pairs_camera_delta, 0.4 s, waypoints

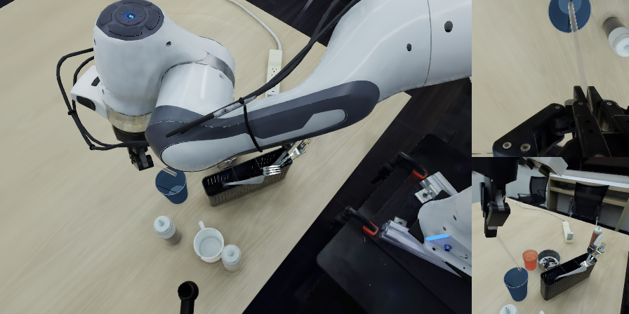R -203 -1 630, -26 44 86, 41 86 -31, 10. Camera 894, -1 -44 -90

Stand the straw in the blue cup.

position x=-12 y=+3 z=+1 rotation rx=-1.4 ry=-1.0 rz=-0.6 grip=-9
